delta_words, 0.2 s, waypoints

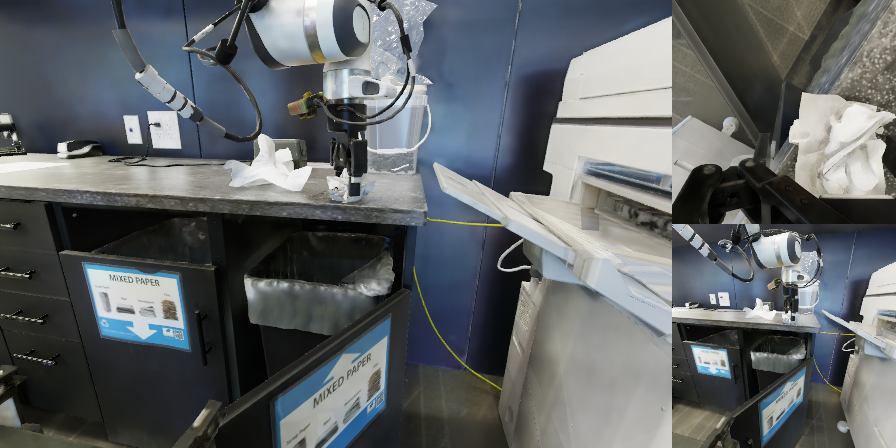R 22 138 647, 0 100 -3, -30 3 95, 83. Camera 161, 0 30 95, 100 0 0

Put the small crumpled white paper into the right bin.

R right 1 down 7 away 7 tipaway 1 close 41
